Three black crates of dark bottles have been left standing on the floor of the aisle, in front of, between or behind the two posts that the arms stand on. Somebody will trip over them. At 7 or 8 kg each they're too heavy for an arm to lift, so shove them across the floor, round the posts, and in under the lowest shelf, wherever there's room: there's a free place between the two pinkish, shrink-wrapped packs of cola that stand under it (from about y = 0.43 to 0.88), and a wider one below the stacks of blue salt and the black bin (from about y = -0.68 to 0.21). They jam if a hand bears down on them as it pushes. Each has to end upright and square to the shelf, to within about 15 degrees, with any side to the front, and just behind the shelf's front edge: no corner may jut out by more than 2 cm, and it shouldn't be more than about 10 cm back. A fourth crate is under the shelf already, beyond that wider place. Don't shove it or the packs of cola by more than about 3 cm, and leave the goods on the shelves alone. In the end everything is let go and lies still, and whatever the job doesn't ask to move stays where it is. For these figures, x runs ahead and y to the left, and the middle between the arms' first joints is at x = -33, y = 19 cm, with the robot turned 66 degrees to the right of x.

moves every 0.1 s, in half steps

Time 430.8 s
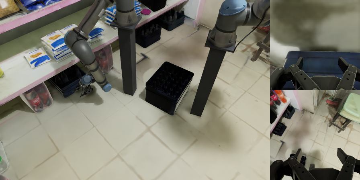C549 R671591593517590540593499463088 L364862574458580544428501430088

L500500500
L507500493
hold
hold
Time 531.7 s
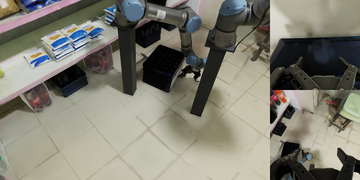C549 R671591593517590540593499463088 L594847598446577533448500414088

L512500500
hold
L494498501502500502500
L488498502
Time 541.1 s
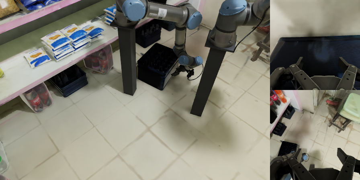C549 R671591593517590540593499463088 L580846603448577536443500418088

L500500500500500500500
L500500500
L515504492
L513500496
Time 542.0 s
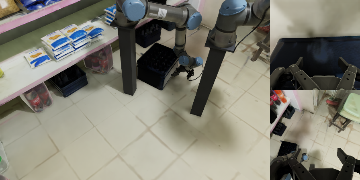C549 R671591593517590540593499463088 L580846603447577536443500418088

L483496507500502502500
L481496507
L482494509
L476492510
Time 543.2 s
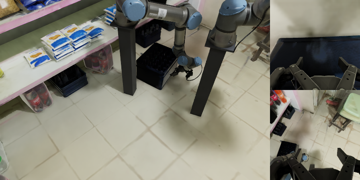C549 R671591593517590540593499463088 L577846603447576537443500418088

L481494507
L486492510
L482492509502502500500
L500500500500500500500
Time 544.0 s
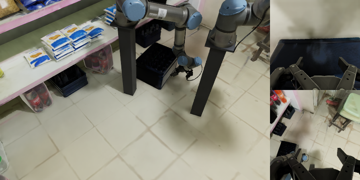C549 R671591593517590540593499463088 L578846602448577536443500418088

L507506507
L516510517502500502500
L516510517
L498502510
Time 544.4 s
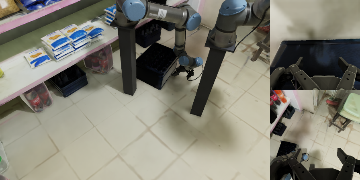C549 R671591593517590540593499463088 L580847604447576537443500418088

L485498506
L481496507500502500500
L486494510
L487492508
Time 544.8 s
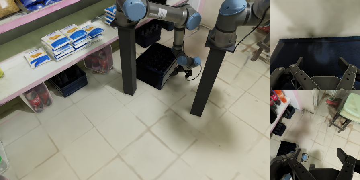C549 R671591593517590540593499463088 L577847605447576537442500419088

L487494508
L487494508
L480494509500502500500
L480494509
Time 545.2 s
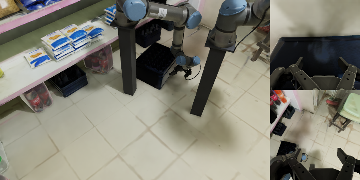C549 R671591593517590540593499463088 L575846606449577537442501419088

L478494509
L500500500500500500500
L500500500
L513504494
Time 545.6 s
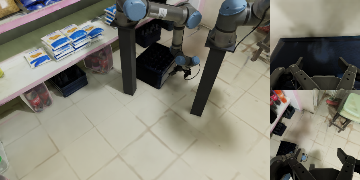C549 R671591593517590540593499463088 L575846606449577537441501419088

L517504495
L509504495
L507502497
L491498503
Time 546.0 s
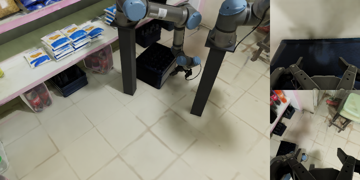C549 R671591593517590540593499463088 L577846605449577538441501419088

L485496504501500504500
L483494507
L487494508
L485494508500502500500
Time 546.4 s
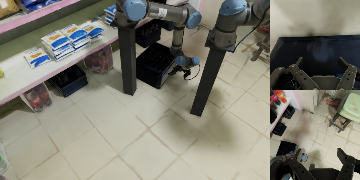C549 R671591593517590540593499463088 L574846606447576538441500419088

L487494508
L480492511
L500500500
L500500500500500500500
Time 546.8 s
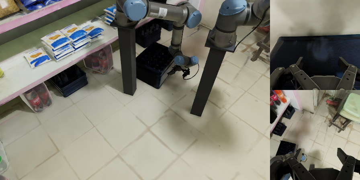C549 R671591593517590540593499463088 L573846606448577538441500419088

L522508491
L515502496
L507502497
L492500501
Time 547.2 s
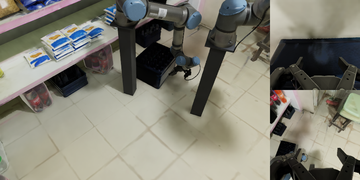C549 R671591593517590540593499463088 L575846605448577538441500419088

L485498504
L481496505
L483494507
L487494508500502500500
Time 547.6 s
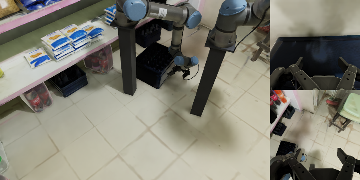C549 R671591593517590540593499463088 L572846606448577538441500419088

L484494510
L482492511
L476492512
L480494509
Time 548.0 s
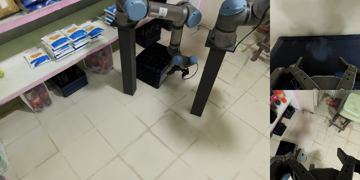C549 R671591593517590540593499463088 L571845606449577538441501420088

L500500500500500500500
L500500500
L513502494
L510502498
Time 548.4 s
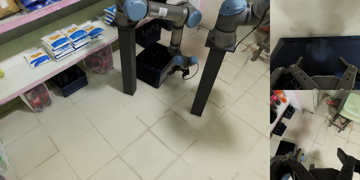C549 R671591593517590540593499463088 L571845606449577538441500420088

L494498501
L487496506500502502500
L481496507
L487494508
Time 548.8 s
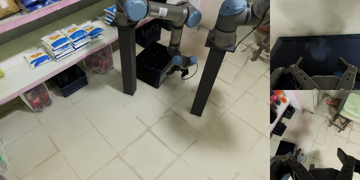C549 R671591593517590540593499463088 L569845606449577538440500420088

L482494509
L476492510
L500500500500500500500
L500500500
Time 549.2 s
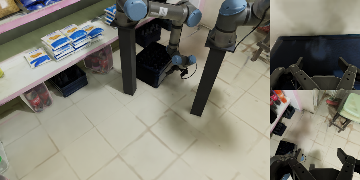C549 R671591593517590540593499463088 L568844607449577538440500420088

L519506493
L516504499
L507502497
hold
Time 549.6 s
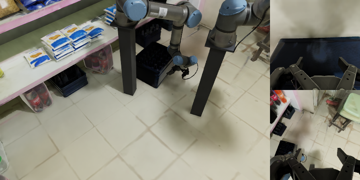C549 R671591593517590540593499463088 L571845606449577538440500420088

L491498503
L485498504502500502500
L481496507
L485494508502502502500
L481494507
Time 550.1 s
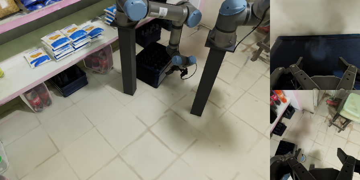C549 R671591593517590540593499463088 L568844607449577539440500420088

L485494508
L480492509
L476492510500502502500
L500500500500500500500
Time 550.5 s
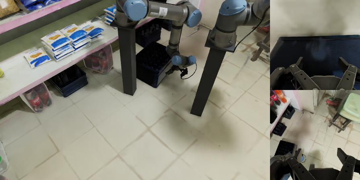C549 R671591593517590540593499463088 L568844606450577539439501420088

L500500500
hold
L509500497
hold
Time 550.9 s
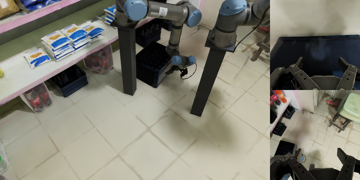C549 R671591593517590540593499463088 L568844606449577539439500420088

L509506507
L514514514
L517520519
L510514512
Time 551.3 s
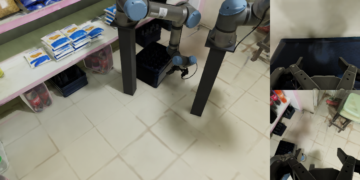C549 R671591593517590540593499463088 L570846609450577539440501420088

L499504508
L487498506500500502500
L481496507
L484494510502502502500
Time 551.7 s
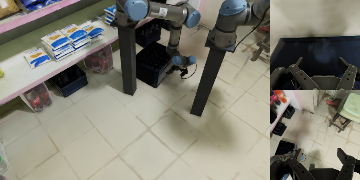C549 R671591593517590540593499463088 L568847610449577539439500420088

L483494507
L480492511
L476492510
L500500500
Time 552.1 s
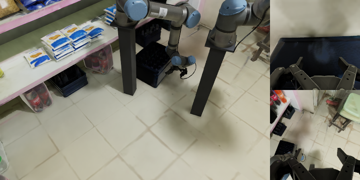C549 R671591593517590540593499463088 L567846610449577539439500421088

L500500500500500500500
L522508491
L514504498
L507502497
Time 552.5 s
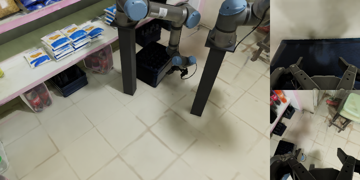C549 R671591593517590540593499463088 L569847609450577539439500421088

L492498501
L485496504
L483494507
L486492510500502502500
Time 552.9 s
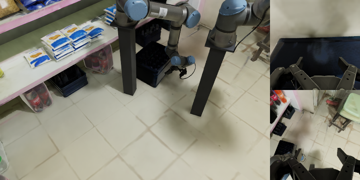C549 R671591593517590540593499463088 L566846610449577539439500421088

L486492510
L486492510
L482492511
L500500500
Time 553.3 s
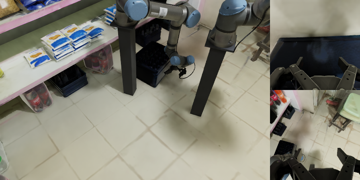C549 R671591593517590540593499463088 L565846610449577539438500421088

L500500500
L520506491
L510502498
L507502497
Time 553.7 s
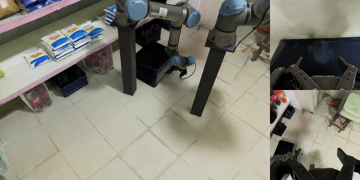C549 R671591593517590540593499463088 L567846609449576540438500421088

hold
L493498503500500498500
L487496506
L481494507
